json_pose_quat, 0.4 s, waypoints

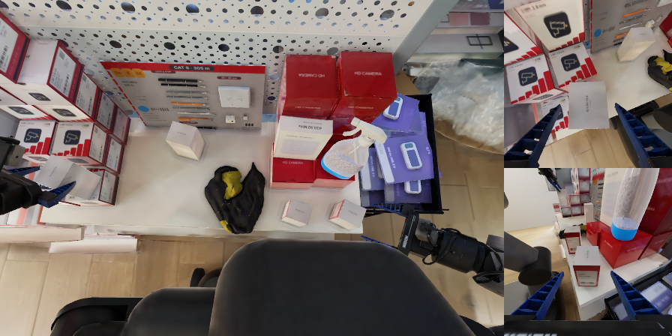R 217 -308 90, 35 86 -37, 93 -38 0, 91. L 283 511 216, 54 -19 -82, -33 -94 0, 100. Camera 145 21 838, 28 1 -96, 4 -100 0
{"right": {"position": [0.217, -0.308, 0.090], "rotation": [0.313, -0.687, -0.463, -0.465], "gripper": 0.091}, "left": {"position": [0.283, 0.511, 0.216], "rotation": [0.050, 0.940, -0.161, 0.297], "gripper": 0.100}}

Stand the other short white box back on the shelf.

{"right": {"position": [0.217, -0.308, 0.091], "rotation": [0.313, -0.686, -0.463, -0.465], "gripper": 0.092}, "left": {"position": [0.295, 0.507, 0.197], "gripper": 0.101}}
